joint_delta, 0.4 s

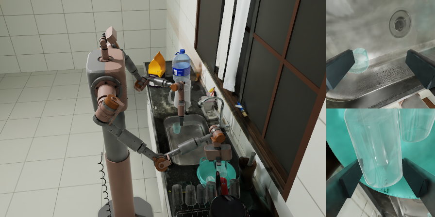R joints 144 -70 -111 -61 27 96 117, 620 -404 204, 24 -2 -97, -91 35 -23, 56. L joints -118 -87 138 -82 -32 88 -35, 496 149 134, 1 -24 -97, -23 -94 23, 78. Camera 111 -1550 1445, 12 82 -56, 99 -14 0

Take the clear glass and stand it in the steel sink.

R504501505480501519509494 L489500485505466480528500
